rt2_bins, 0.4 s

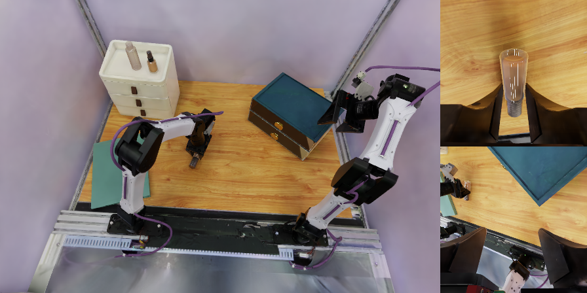R 313 -359 302, 45 45 -77, 6 -88 -48, 85. L 316 109 19, 17 -6 -98, -31 -95 0, 31. Camera -182 6 949, 51 1 -86, 5 -100 3

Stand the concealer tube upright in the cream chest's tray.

0 128 128 128 128 128 128 1 127 129 160 128 129 128 255
